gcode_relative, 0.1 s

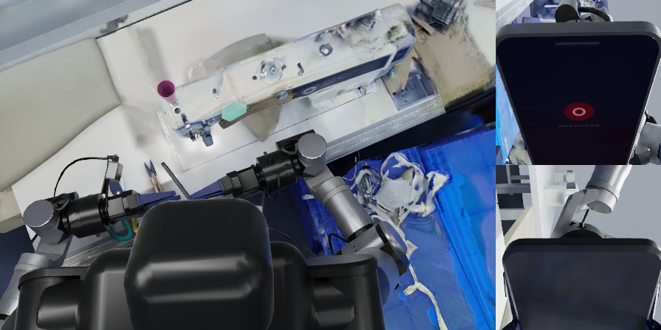R 181 41 174, -34 94 4, 1 -3 100, 74. L 192 88 176, 24 -97 -5, 4 -4 100, 95. Camera 120 -81 1226, 12 0 -99, -6 -100 0

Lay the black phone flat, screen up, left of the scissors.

T1 G91 G1 X0.0 Y0.0 Z0.0 A0.0 B0.0 C0.0 S33.4
T2 G91 G1 X1.0 Y-2.5 Z-0.6 A0.0 B0.0 C0.0 S95.8
